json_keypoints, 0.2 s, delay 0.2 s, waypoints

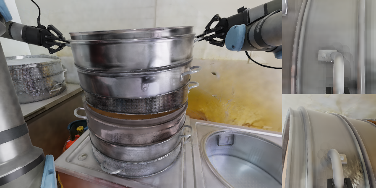R 724 -102 566, 42 84 -34, 12 -42 -90, 12. L 584 496 537, 41 -88 -23, 2 -24 97, 11. Camera 9 -24 581, 88 25 -40, 27 -96 0
{"right": {"points": [673.4, -202.6, 607.1, 722.1, -95.0, 580.6, 726.1, -108.7, 551.9]}, "left": {"points": [534.7, 602.3, 564.6, 584.4, 492.7, 552.5, 583.8, 500.1, 522.3]}}

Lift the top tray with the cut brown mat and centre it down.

{"right": {"points": [674.3, -204.2, 602.7, 724.2, -99.2, 571.4, 726.6, -107.6, 553.4]}, "left": {"points": [534.5, 601.9, 564.3, 584.4, 493.7, 546.3, 584.1, 498.8, 526.6]}}
